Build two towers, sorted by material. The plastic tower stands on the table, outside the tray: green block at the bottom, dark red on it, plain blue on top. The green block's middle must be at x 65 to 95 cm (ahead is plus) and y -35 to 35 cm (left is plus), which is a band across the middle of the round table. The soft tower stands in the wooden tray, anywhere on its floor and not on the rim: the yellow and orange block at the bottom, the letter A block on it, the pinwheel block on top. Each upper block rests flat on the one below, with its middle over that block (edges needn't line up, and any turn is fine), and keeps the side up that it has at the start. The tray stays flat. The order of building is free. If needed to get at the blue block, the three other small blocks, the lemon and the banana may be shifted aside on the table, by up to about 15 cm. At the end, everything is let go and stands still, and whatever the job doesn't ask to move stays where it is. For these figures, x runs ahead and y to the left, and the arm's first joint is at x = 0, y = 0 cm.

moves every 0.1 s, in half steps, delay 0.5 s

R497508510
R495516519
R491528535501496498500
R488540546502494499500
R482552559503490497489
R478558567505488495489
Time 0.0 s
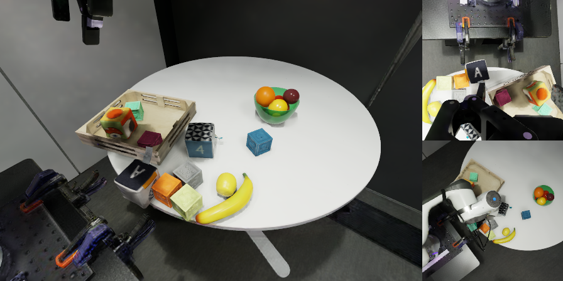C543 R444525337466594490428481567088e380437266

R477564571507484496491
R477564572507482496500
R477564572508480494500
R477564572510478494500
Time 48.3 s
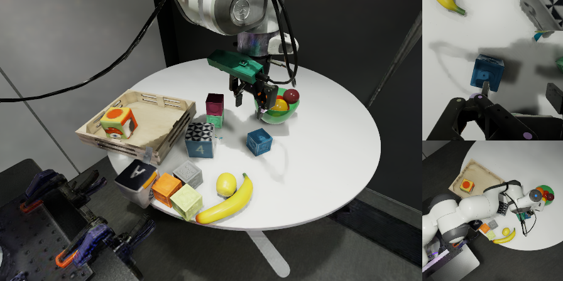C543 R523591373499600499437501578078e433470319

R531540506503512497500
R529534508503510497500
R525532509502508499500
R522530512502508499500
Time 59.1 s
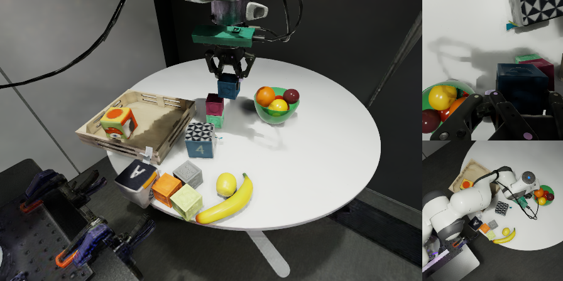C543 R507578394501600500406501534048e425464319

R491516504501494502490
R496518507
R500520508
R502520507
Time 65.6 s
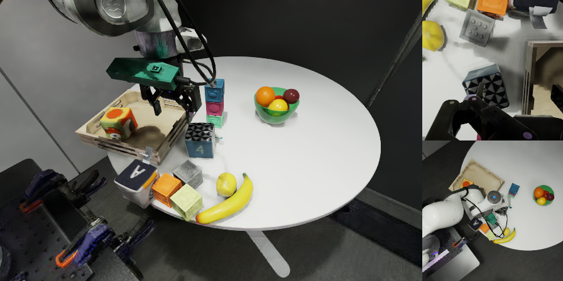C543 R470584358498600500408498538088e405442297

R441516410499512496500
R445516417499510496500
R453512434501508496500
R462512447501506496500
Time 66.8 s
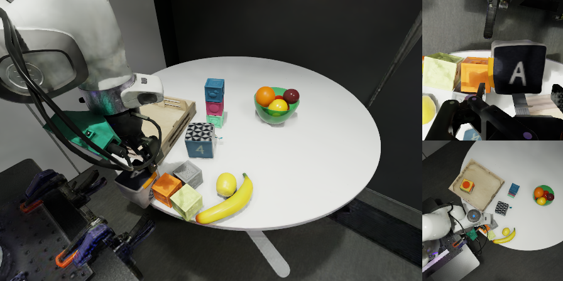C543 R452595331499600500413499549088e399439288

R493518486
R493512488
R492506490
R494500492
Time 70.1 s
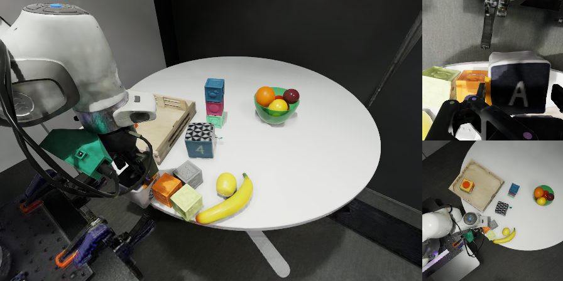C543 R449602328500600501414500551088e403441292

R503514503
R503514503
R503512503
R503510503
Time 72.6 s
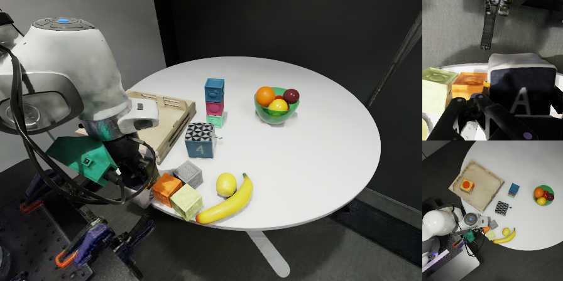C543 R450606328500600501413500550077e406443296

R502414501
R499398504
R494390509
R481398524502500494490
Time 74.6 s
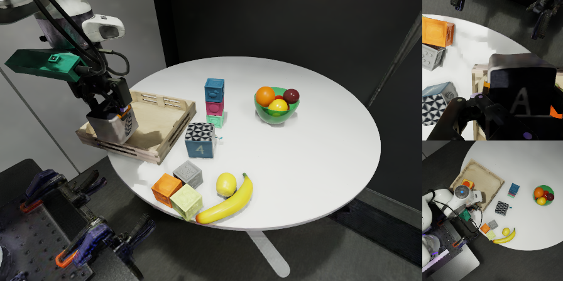C543 R434576356500600501405500532077e384436278

R454504597498492499490
R454512595498494499490
R458520588498496499490
R471522569
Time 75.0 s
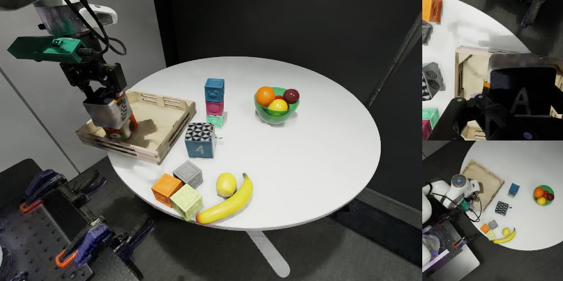C543 R427573368500600501403500523077e385437282

R482534553
R489540541
R491544535
R494536530
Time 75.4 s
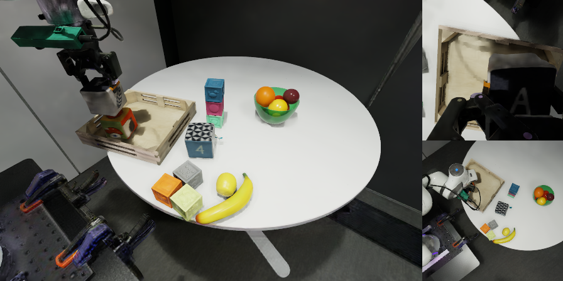C543 R420572380499600501401499517077e387438289

R497534526
R500532525503502495490
R500532523503502495490
R501534521503502495490
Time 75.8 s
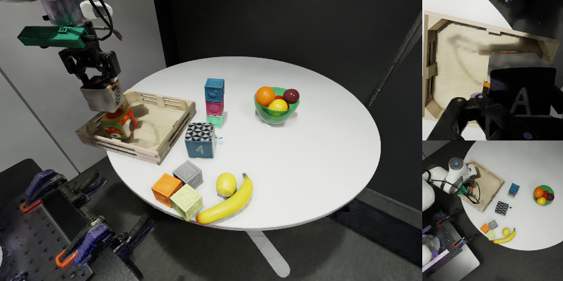C543 R417575386498600500401498516077e389439295

R501528519503502495490
R501530519503502495490
R501530519503504495490
R501526519503504495490
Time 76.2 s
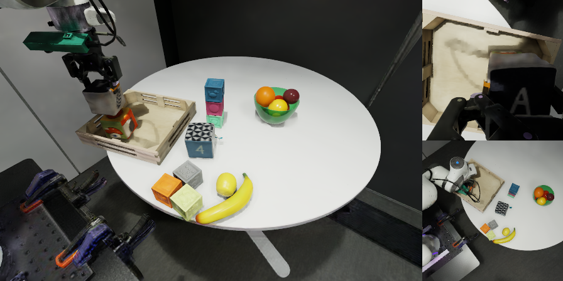C543 R416578387498600499401498516077e391440298

R501522519503504495490
R501518519503502495490
R501514519503502495490
R500512515503502495490
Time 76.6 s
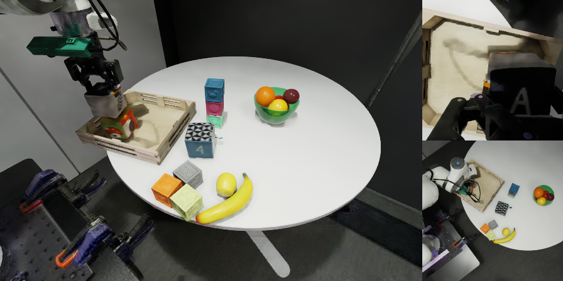C543 R416581387497600499401498515077e392441300

R500510508
R501506504
hold
R502498499
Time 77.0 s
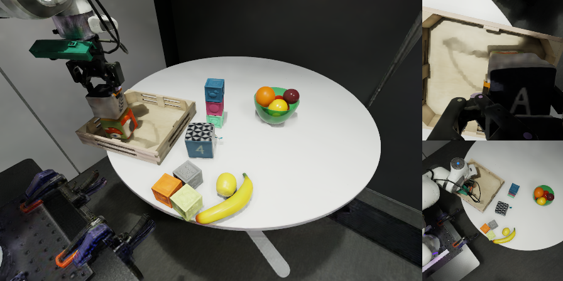C543 R416582388498600499401498516077e392441301

R502496499
R501496498
hold
hold
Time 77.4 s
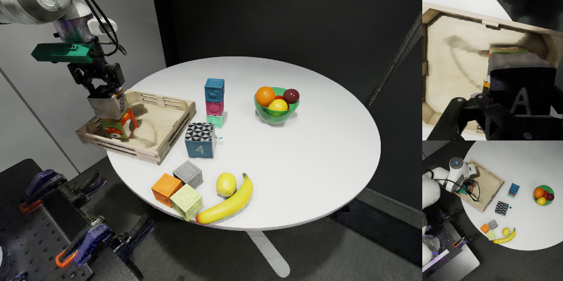C543 R416584389500600500401500516077e393442303

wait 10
R499500496
R499500496
R499502496
R499502496499500502514
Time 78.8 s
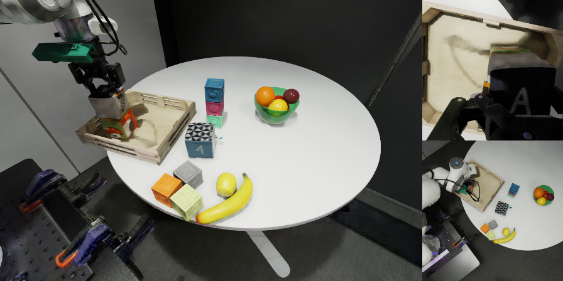C543 R416584390500600501401500517077e393442303

R499502496499500502512
R499500496499500502512
R499500496500500500506
hold
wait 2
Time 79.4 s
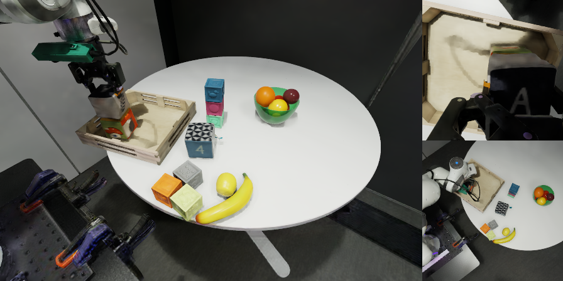C543 R416584390500600501401500517079e393442303

hold
hold
hold
hold
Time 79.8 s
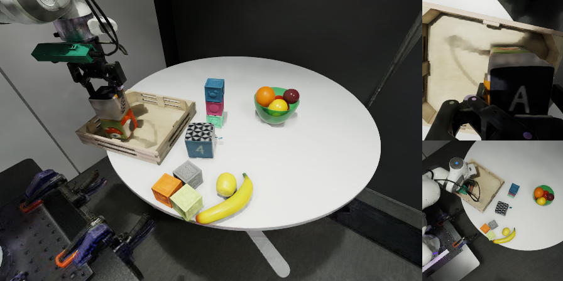C543 R416584389500600500401500517088e393442303

R499488502
R499474502
R502456501
R502442501
R520434495499504502500
R538434489499508502500
R562448483499520502500
R582464480499532502500
R590484480499542502500
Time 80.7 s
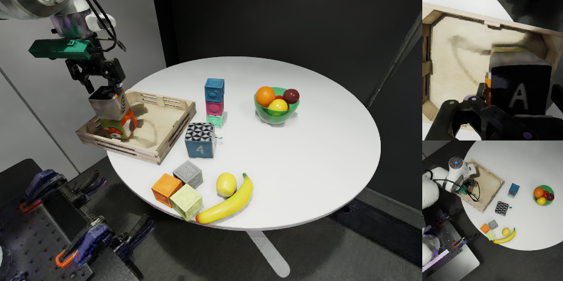C543 R417581389501600501401501517088e392441300

R592496481499550502500
R587506484499554504500
R582512487499558504500
R579518492499558504500
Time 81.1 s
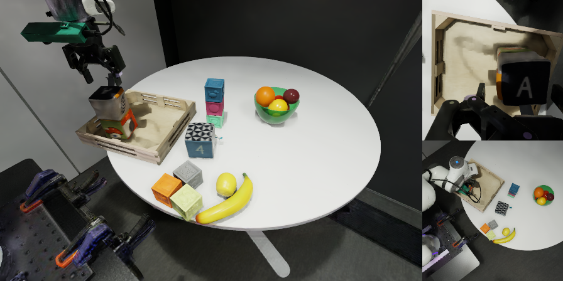C543 R422572386501600501402501521088e390439294

R578524496499558502500
R577530498498558501500
R577534500499560502500
R578538502499560502500
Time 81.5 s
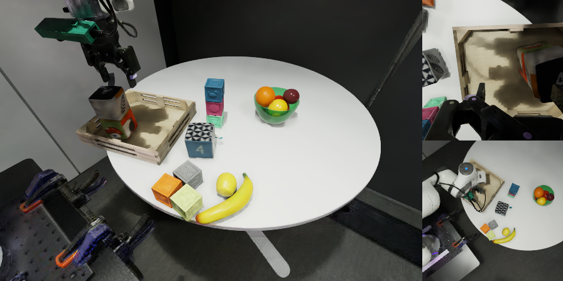C543 R435570381501600501409500542088e391439292

R580540503499560502500
R581542505500560500500
R581544505500558500500
R583546505502558499500
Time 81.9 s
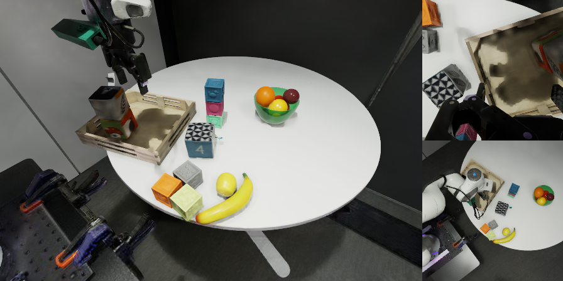C543 R445572377500600501424500565088e394439293

R584548504502558499500
R589550501501560498500
R591550499500560500500
R596552498500560500500
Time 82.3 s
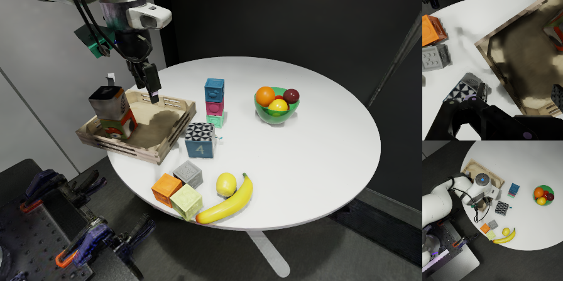C543 R454575373499600500444500583088e398441296

R598554497500558500500
R598560497501554498500
R591562499501546498500
R576556503501536498500
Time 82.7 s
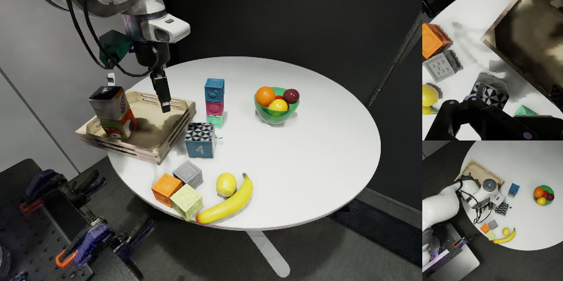C543 R464580370499600500469500595088e403443299

R562556508499526498500
R551552511499518498500
R544550512501514498500
R541546511501510498500
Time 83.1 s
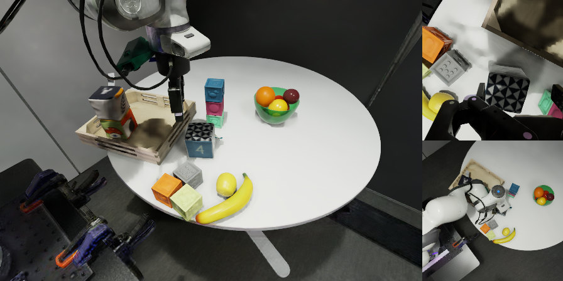C543 R476585367499600500494499600088e408446304

R537540510501508498500
R530538510501506498500
R526538513
R521540514
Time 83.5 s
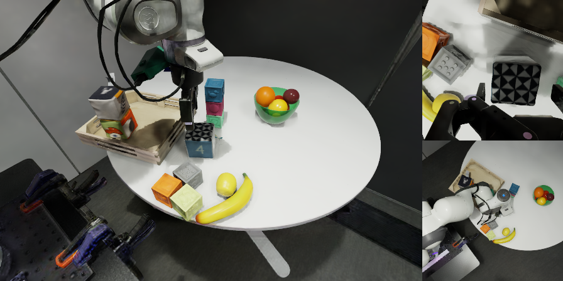C543 R482590366499600500505500600088e413449307

R521540514
R519538513
R519532513
R519526513
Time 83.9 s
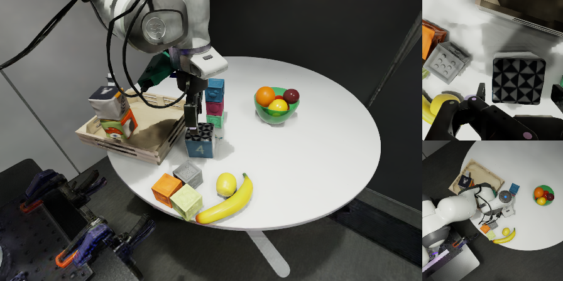C543 R485593365499600500508500600088e415451309

R517522513
R517520513
R515520512
R510516509
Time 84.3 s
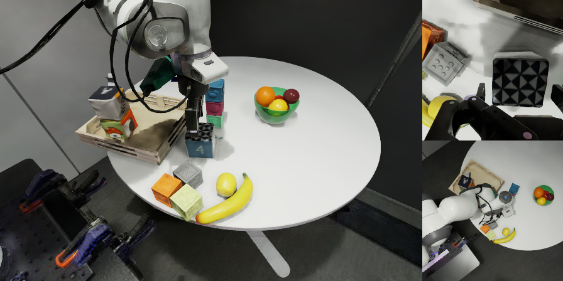C543 R485596365499600500508500600088e417453311

R507510506
R501502502
hold
R498494499
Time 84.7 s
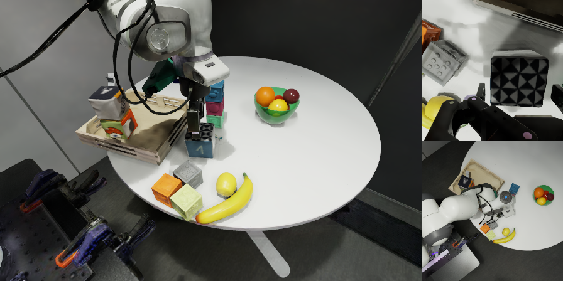C543 R486597366500600501509500600088e418454312

R497494497
R497494497
R497496497
R497496497
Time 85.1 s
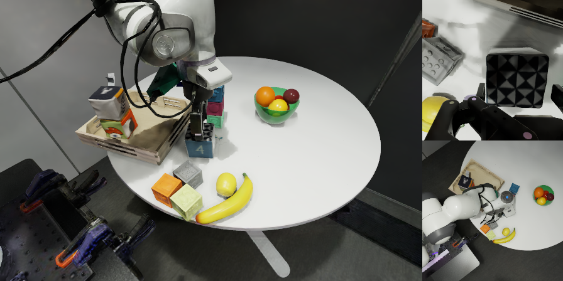C543 R488600367500600500509500600088e419455313

R497496497
R497496497
R495496497
R495496497
R495496497
R495498497
R495498497
R495500497
R495500497
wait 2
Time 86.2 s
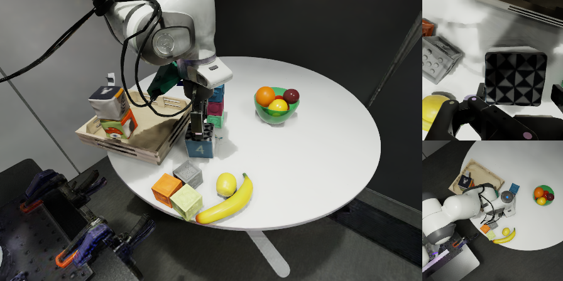C543 R488599367500600501509499600088e419455313

hold
hold
hold
R501506502
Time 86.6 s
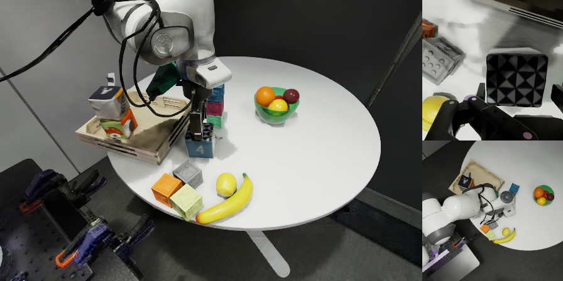C543 R487599367500600501509499600088e419455313

R501512504
R498516506
R500522506
R503526505
R505528505
R507532504
R509536506
R511536507
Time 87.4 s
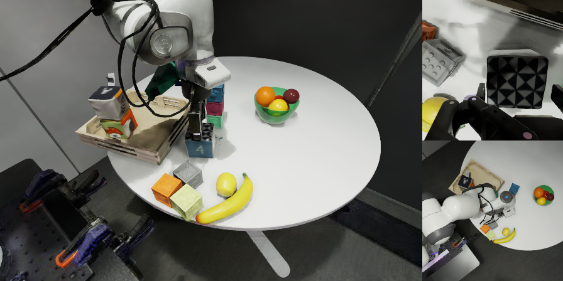C543 R487599367499600501509499600088e419455313

R509536504
R508534502
R506534502
R508528502
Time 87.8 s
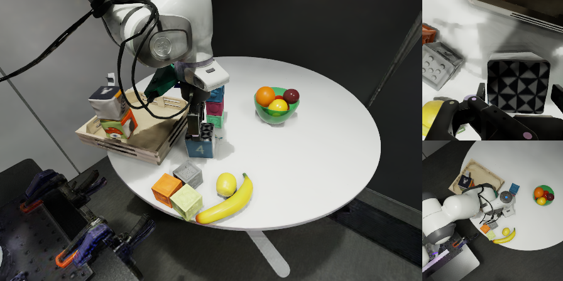C543 R486601367499600500509500600088e419455313

R510524503
R511518505
R511516505
R511516505
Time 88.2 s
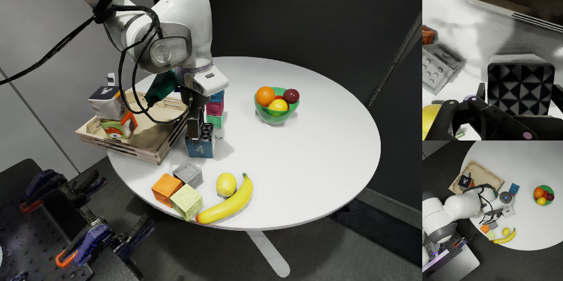C543 R485603366499600500509500600088e420457315

R511516505
R509516504
R507512504
R507506504
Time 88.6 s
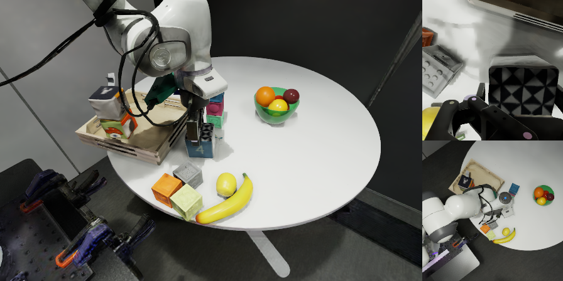C543 R485605366499600500510500600088e420457315

R507502506
R505498505
R503496505
hold
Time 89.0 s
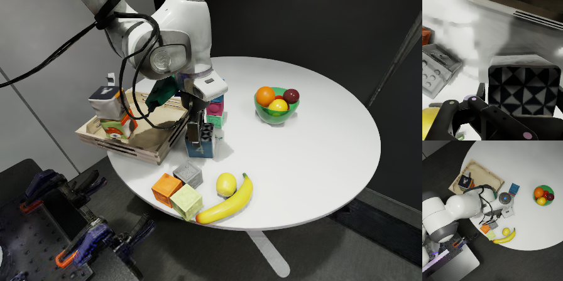C543 R485606366500600501510500600088e421458316

hold
hold
hold
hold
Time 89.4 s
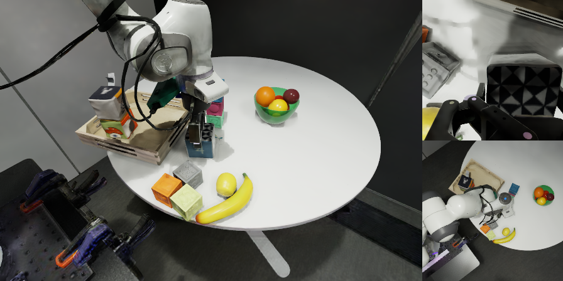C543 R486607367500600501509499600088e421459316

hold
hold
hold
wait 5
R500500500500502500460
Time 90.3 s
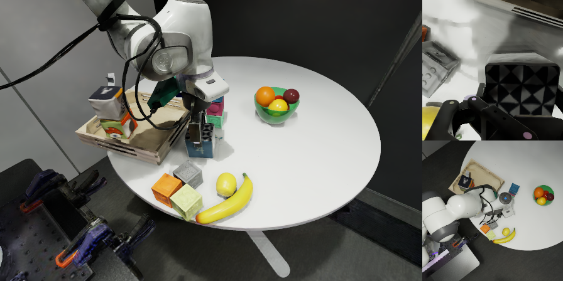C543 R486607367500600501509499600088e421459316

R500500500500502500460
R500500500500502500460
R500500500500500500460
R500500500500500500460
R500500500500500500460
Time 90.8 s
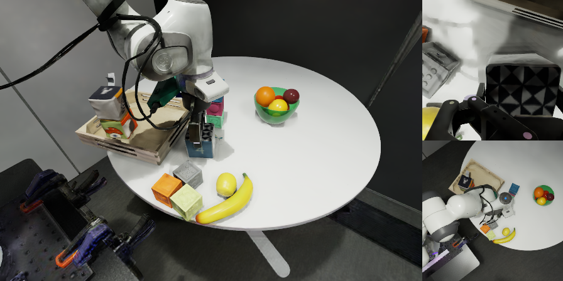C543 R486607367500600501509499600087e421459316

hold
hold
hold
hold
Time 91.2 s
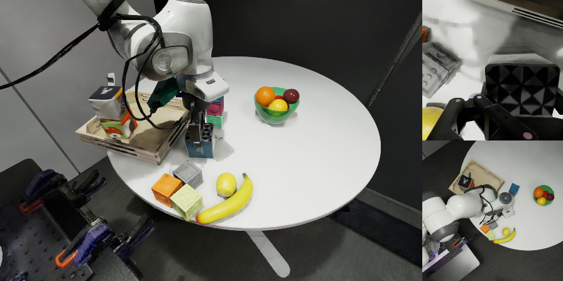C543 R486607367500600501509499600079e421459316

R500482500
R500464500
R496438501
R489414501
R479398501499496498490
R471394501499492498490
R454400500497482497490
R443408497497474497490
R430418498497464495490
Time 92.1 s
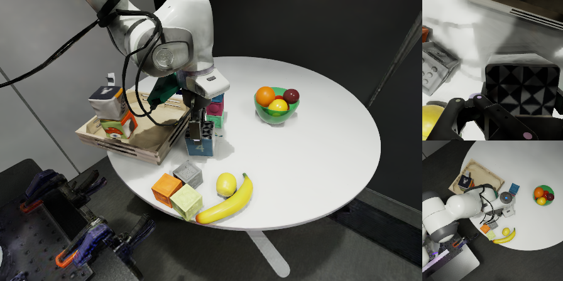C543 R486604368499600501509499600079e420457315

R426424499499456496490
R419430499499452496490
R419432501499448498490
R419436501499446498490
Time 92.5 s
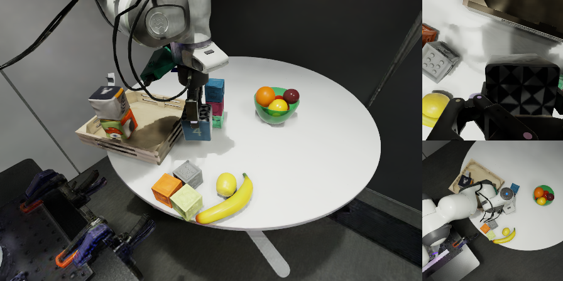C543 R484590371498600502505499600079e415451310

R421438502499444496490
R425442501499444496490
R426444499499444496490
R428444500499444496490
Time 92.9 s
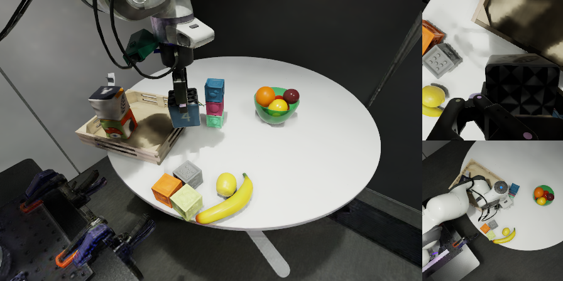C543 R475580374498600501485499599079e408446304

R430446500500444494490
R432448501500444494490
R430448500500444494490
R429452502499444496490
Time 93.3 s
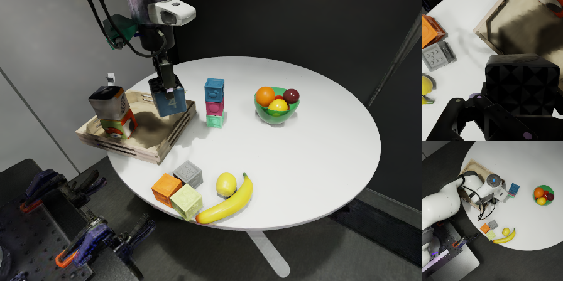C543 R464572377498600501460498592079e402442299

R429454504502446494490
R426460505502446494490
R422464506502444494490
R417468507500446494490
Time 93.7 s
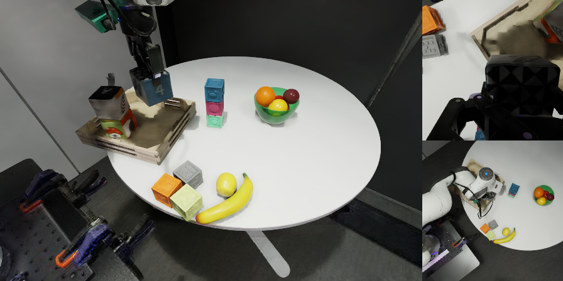C543 R454565380498600501437498578079e396440295

R417472509500446494490
R416478511500450494490
R416484511502452494490
R421494510502456494490
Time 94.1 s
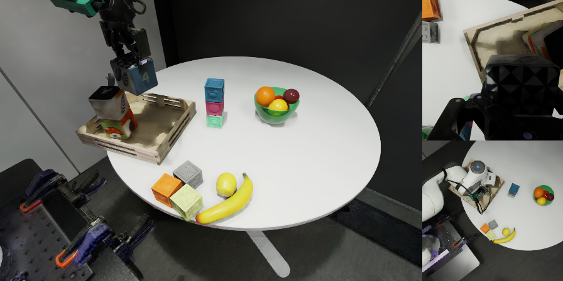C543 R443559383498600501419498559079e392438291

R428502508501462496490
R448504503501472496490
R463516499501482496490
R476524498501490496490
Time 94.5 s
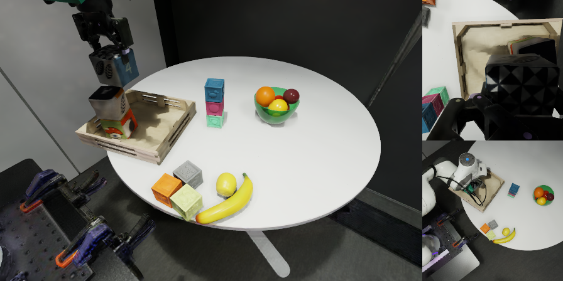C543 R430555387498600500407498536079e389438288

R484530500503494495490
R491526502503496495490
R497526505505496495490
R500526506505498495490
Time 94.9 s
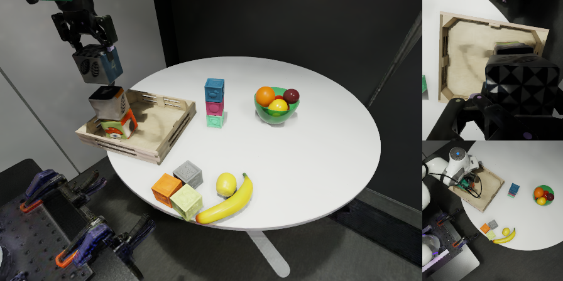C543 R419556390498600499402498520079e387438288

R502526507505498495490
R503528505505498495490
R503522505505498495490
R503522505505498495490
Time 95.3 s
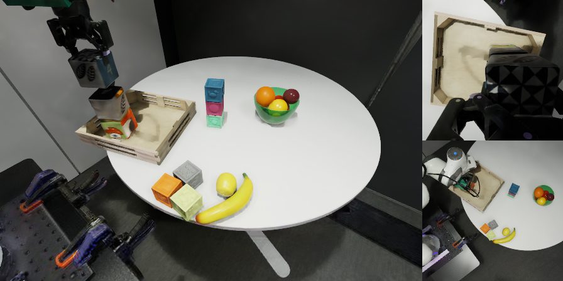C543 R416558389498600498402498518079e386438289

R503522505505498495490
R503518505505498495490
R503514505505498495490
R503510505505498495490
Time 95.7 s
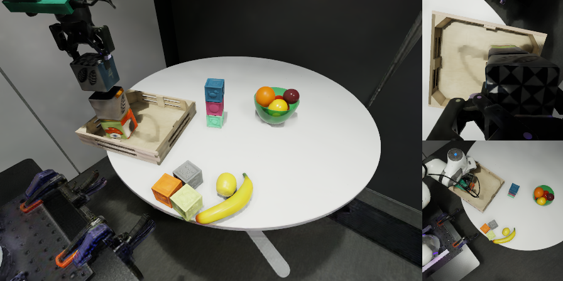C543 R416561389498600498402498518079e387438290

R502508507505498495490
R503506503503498495490
R502504501
hold
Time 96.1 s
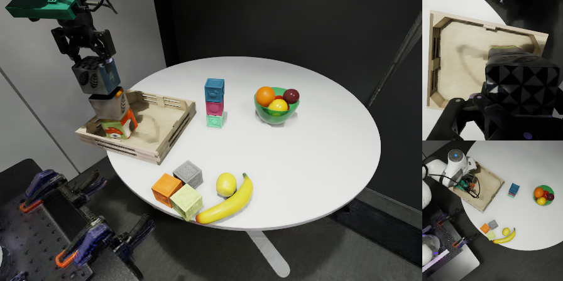C543 R416563389497600498402498518079e387438291

hold
hold
hold
hold
